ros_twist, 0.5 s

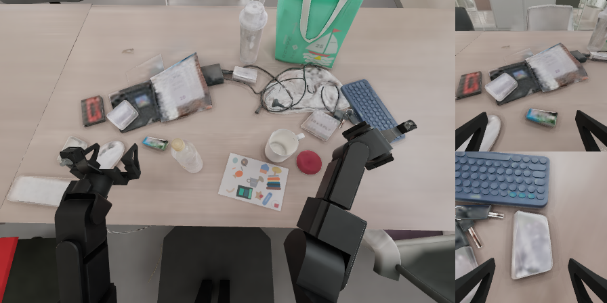R 494 -494 74, 25 -53 -81, -90 -43 1, 84. L 444 234 180, 94 0 -35, 0 -100 1, 99. Camera 304 -64 625, 29 1 -96, 1 -100 -1

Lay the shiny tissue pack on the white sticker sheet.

right_twist: {linear: {x: 0.009, y: -0.015, z: -0.020}, angular: {x: 0.00, y: -0.01, z: 0.05}}
right_gripper: {position: 0.084}
left_twist: {linear: {x: 0.000, y: 0.000, z: 0.000}, angular: {x: 0.00, y: 0.00, z: 0.00}}
left_gripper: {position: 0.099}
